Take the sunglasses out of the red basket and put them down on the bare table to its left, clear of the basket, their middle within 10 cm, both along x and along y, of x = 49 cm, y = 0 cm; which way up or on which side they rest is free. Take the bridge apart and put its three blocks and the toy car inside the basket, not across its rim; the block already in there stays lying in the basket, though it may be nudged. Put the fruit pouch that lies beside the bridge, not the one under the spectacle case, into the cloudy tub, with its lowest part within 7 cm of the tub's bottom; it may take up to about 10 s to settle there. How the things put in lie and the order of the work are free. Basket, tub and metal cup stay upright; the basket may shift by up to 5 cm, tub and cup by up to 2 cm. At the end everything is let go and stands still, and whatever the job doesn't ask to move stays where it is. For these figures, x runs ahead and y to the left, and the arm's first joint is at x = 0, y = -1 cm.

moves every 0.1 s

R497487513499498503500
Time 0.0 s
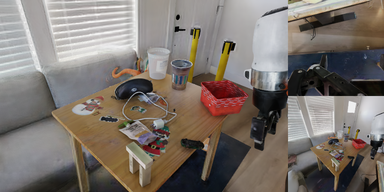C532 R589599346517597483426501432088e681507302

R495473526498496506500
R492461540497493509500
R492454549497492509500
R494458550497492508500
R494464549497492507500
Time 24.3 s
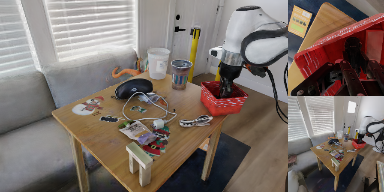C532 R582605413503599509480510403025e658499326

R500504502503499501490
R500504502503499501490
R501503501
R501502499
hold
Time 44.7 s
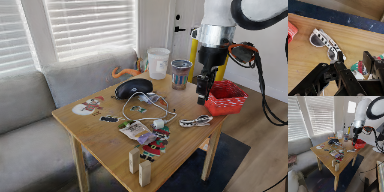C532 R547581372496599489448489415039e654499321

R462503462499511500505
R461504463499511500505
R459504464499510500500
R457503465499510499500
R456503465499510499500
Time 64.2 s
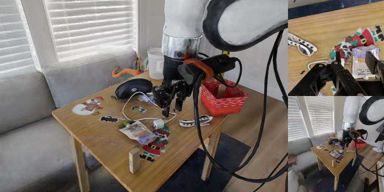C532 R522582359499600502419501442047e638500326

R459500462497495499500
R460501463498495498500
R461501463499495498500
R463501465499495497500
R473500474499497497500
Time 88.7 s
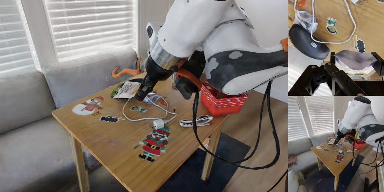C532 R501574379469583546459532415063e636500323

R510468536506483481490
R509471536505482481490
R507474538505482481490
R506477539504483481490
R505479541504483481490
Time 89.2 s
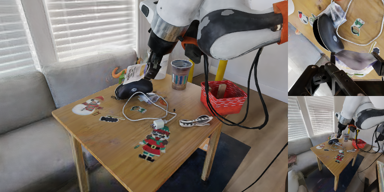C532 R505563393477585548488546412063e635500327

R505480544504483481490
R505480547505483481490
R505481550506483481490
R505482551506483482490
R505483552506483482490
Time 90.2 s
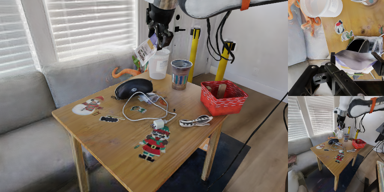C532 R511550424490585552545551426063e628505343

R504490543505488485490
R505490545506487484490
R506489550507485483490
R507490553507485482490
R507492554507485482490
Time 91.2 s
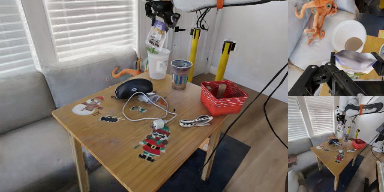C532 R518544460499578563588531464062e621513359

R504499550507486483490
R503500546506487484490
R500500539506489487490
R498500534506491489490
R496499529505492491490
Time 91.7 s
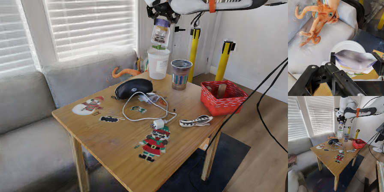C532 R521544474501575566597516480062e618518365

R496499525505494493490
R496499522505495494490
R496499519505496495490
R496500517504497495490
R497500517504497495490
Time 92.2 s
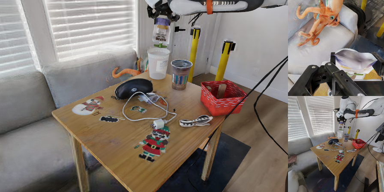C532 R522543480501574568599511488062e617520367

R497500517504497495490
R497501516505498496490
R496501513504499497490
R496501510504500497490
R496500508503500498490
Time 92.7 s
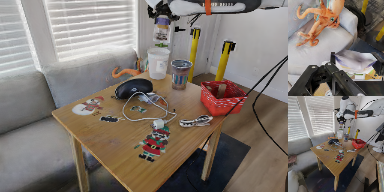C532 R522544482500573569599508491062e617522368

R496500507503501498490
R496500506503501498490
R496501506503501498490
R496502505503501499490
R498502503
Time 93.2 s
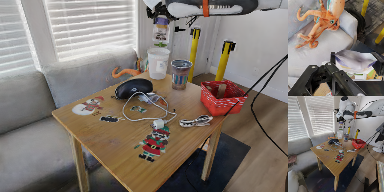C532 R521544484501571570599507492062e615523369

R500500502
R501499501
R501498500
hold
hold
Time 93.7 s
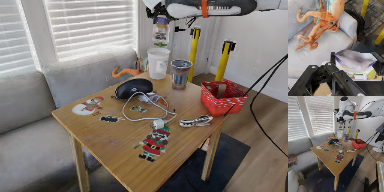C532 R521543484502571571599507491062e615523369

hold
hold
hold
hold
hold
R500516499
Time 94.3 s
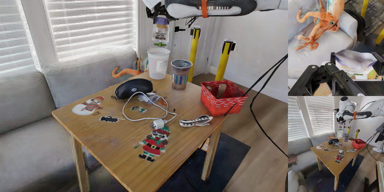C532 R521544484502571571599507490062e615523369

R499531499
R499543500
R501549500
R503550500
R504547499
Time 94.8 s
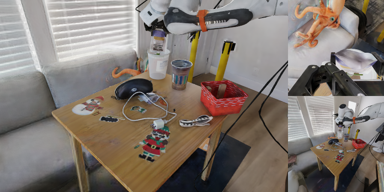C532 R519560485502571571599507490062e616523370

R505532498
R504526498
R504522498
R504521498
R504520499
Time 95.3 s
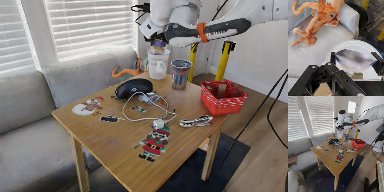C532 R519570484502571571599507490062e616524370

R504517499
R503513499
R503511500
R502510500
R502510500
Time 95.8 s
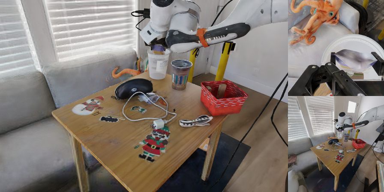C532 R519575484502571571599507490062e616524371

R502510500
R501509500
R501506500
R501504501
R501502501
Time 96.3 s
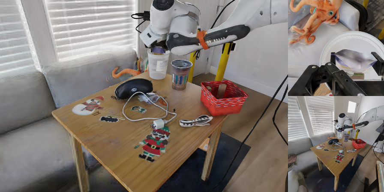C532 R519577484502571571599507490062e617524371

R501501501
hold
hold
R501501501
R502501500
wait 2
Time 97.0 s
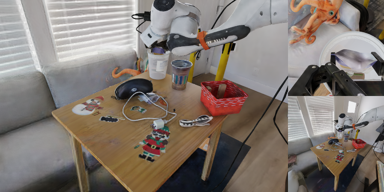C532 R519578484502570571599507490062e617524371

hold
hold
R500498499
R500498499500500500518
R500498499500500500518
R500498499500500500518
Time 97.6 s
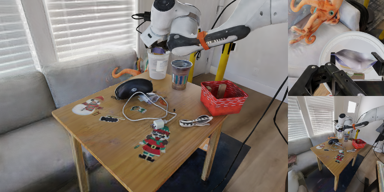C532 R519578484502570571599507490067e617524371

R500498499500500500517
R501499499500500499509
hold
R500481493499500499504
R500461487
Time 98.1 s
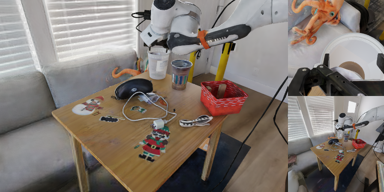C532 R519575484501570572599508491082e617523370

R500441481499500499508
R500431477498500499505
R500451482497500498500
R500475488496500498500
R499497495495499498500
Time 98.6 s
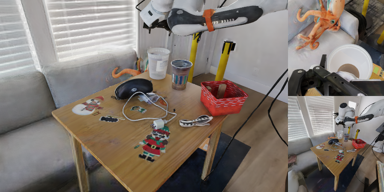C532 R519554478502568574599509490089e619518365

R498508500495499498500
R498509501495499498500
R498508501495499498500
R497506502496499499500
R497502502
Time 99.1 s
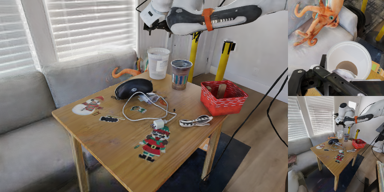C532 R520556478502570571599507490089e618518365

R497500502
R497499500
hold
hold
hold
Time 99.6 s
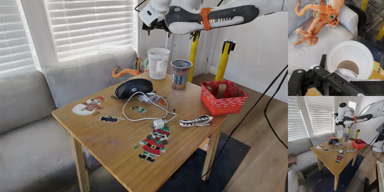C532 R518557478502571570599507490089e617520366

hold
R502500501
hold
hold
hold
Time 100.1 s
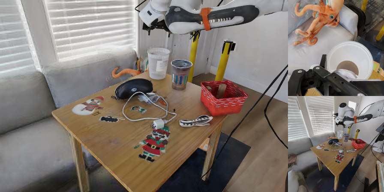C532 R519557478502571570599507490089e617520366

hold
hold
hold
hold
hold
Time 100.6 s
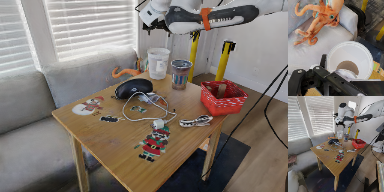C532 R519557478502571570599507490089e617520366

hold
hold
hold
hold
hold
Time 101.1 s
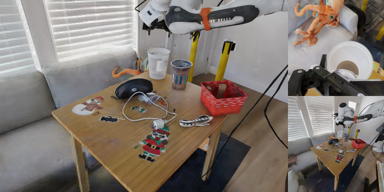C532 R519557478502571570599507490089e617520366

done
